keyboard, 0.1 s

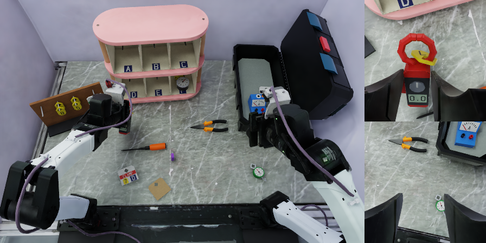R 238 677 390, -18 58 79, 98 0 22, 54. L -199 839 538, 23 57 79, 97 -7 -24, 34. Camera 961, 2 85 52, 100 -2 0

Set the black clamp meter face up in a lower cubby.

L> a4 f1 s4 k4 e3 j3 x34
